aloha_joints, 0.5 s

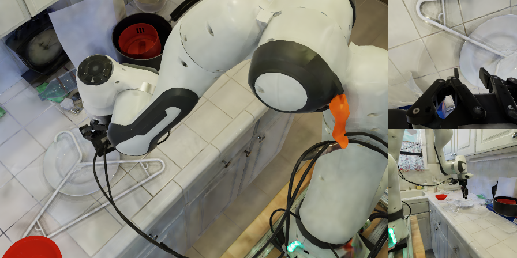R joints 4 16 14 -131 -21 155 56, 535 182 106, 16 -2 -99, 29 96 2, 44. Camera 14 410 1077, 33 -35 -87, -73 -69 0
[0.077, 0.276, 0.243, -2.291, -0.363, 2.702, 0.971, 0.50]

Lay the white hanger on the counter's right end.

[0.234, 0.474, 0.198, -2.066, -0.463, 2.630, 1.187, 0.50]
